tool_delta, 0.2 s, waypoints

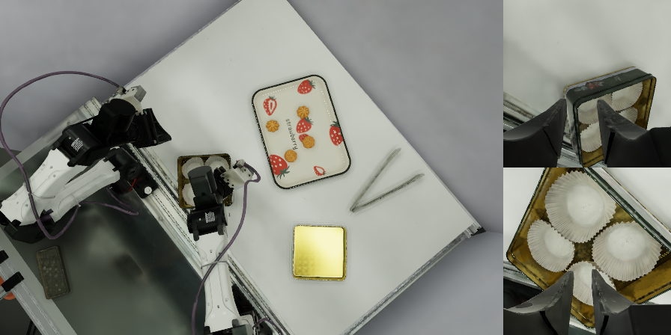R -127 859 27, 3 88 47, 63 35 -70, 18. L -267 828 162, 42 84 35, 89 -46 2, 26. Camera 957, 0 100 8, 100 0 0

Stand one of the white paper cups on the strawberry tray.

R495474509507499499499 L500500500499500501501
